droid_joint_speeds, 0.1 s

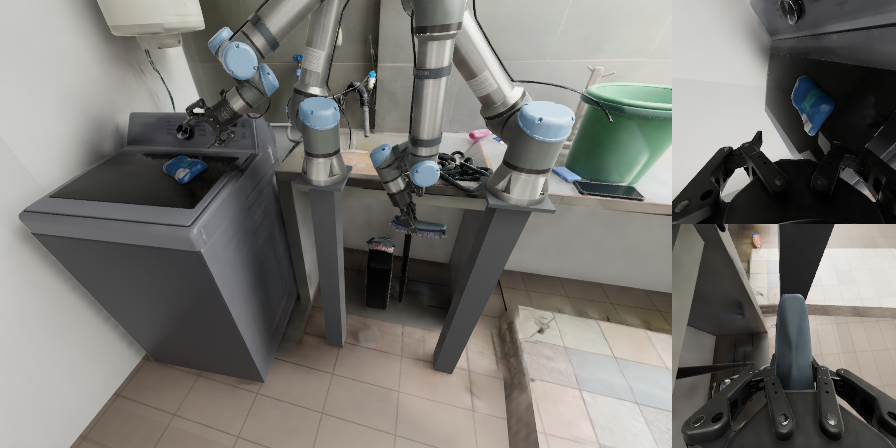R joints 12 -134 -139 -25 99 193, 38 -34 -102, -5 -48 -88, -100 7 3, 48. L joints 38 -72 -142 -178 285 -87, -64 699 236, -30 81 -50, 26 -43 -86, 87. Camera -786 19 540, 75 23 -62, 26 -97 -4

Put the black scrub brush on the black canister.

[0.02, -0.15, 0.08, 0.12, -0.08, 0.00, 0.90, 0.00, 0.00, 0.00, 0.00, 0.00, 0.00, 0.00]
